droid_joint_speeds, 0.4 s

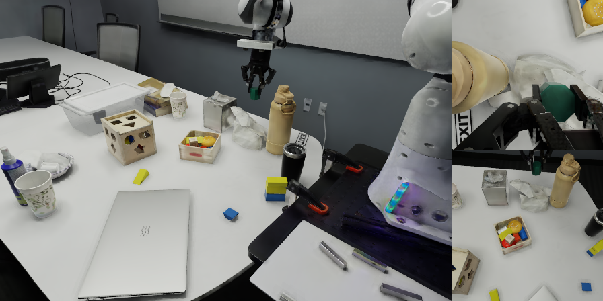R joints -26 47 -3 -82 16 115 38, 599 -267 219, -11 32 -94, 97 24 -4, 37. Camera -13 594 599, 56 -64 -53, -75 -67 1

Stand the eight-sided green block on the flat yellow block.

[0.10, -0.24, 0.03, -0.43, 0.02, 0.19, 0.08, 1.00]
